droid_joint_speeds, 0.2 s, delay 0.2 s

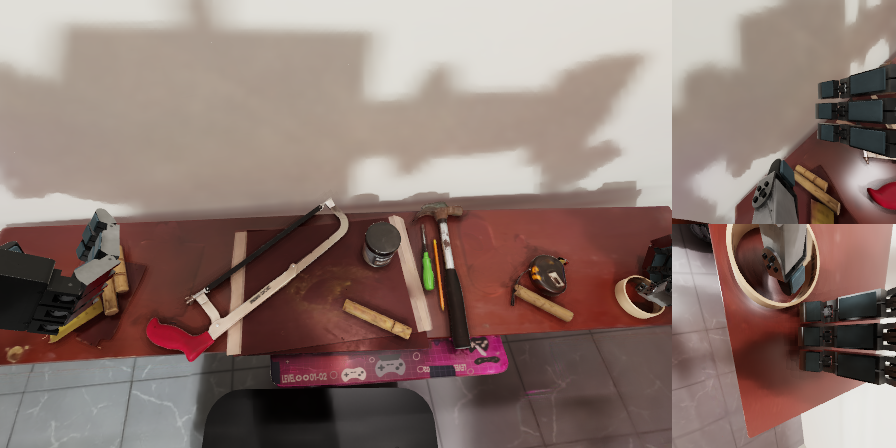R joints 136 -50 -142 51 20 -79 52, 502 -713 -7, -10 0 -100, -72 69 7, 22, tips -111 -70 127, -95 -94 124, -72 -113 125, -49 -131 118. L joints -78 -53 -144 110 -93 -122 -42, 457 408 239, 89 27 -37, 27 -96 -5, 65, tips -111 58 136, -123 131 137, -98 149 137, -75 170 129. Torso joints 11. Base. Camera 226 23 734, 49 -6 -87, -1 -100 6

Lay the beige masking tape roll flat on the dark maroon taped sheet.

[0.00, 0.00, 0.00, 0.01, 0.00, 0.00, 0.00, 1.00, -0.010, -0.012, -0.013, -0.002, 0.000, -0.016, 0.035, 0.052, -0.045, 0.031, 0.050, -0.045, 0.00, 0.00, 0.00, 0.00, 0.00, 0.00, 0.00, 0.44, 0.000, 0.000, 0.000, 0.000, 0.000, 0.000, 0.000, 0.000, 0.000, 0.000, 0.000, 0.000, 0.000, 0.000, 0.000, 0.00]
